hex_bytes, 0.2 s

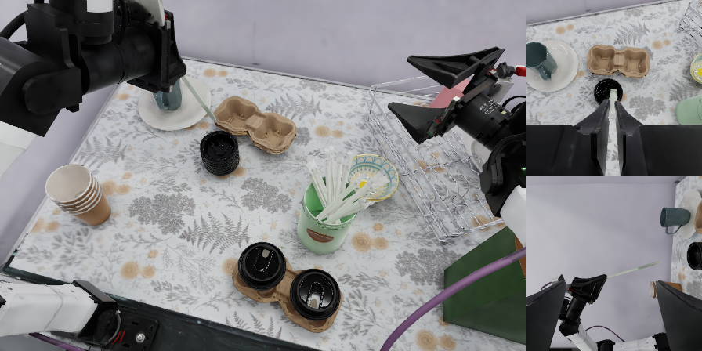R 229 409 419, -59 0 81, 0 100 0, 92. L -129 371 422, 40 45 80, 90 -2 -44, 6. Camera 750, 0 85 52, 100 0 0

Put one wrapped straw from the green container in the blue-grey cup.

80080080080080080000481173187384E7E47DBF33
